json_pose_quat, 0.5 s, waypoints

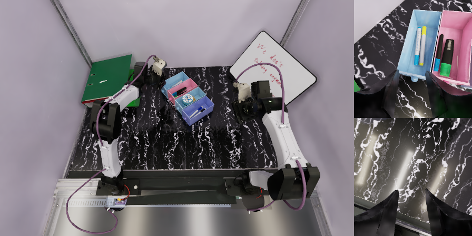R 265 -268 195, 49 24 -83, 43 -91 -1, 40. L 546 105 148, 70 -56 -44, -67 -73 -13, 40. Camera -193 -18 955, 52 4 -85, 0 -100 -4
{"right": {"position": [0.265, -0.268, 0.195], "rotation": [0.069, -0.935, -0.207, -0.280], "gripper": 0.040}, "left": {"position": [0.546, 0.105, 0.148], "rotation": [0.139, 0.779, -0.337, 0.511], "gripper": 0.040}}

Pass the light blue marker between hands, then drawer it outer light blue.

{"right": {"position": [0.266, -0.268, 0.195], "rotation": [0.067, -0.935, -0.207, -0.279]}, "left": {"position": [0.540, 0.110, 0.154], "rotation": [0.134, 0.773, -0.345, 0.515], "gripper": 0.039}}
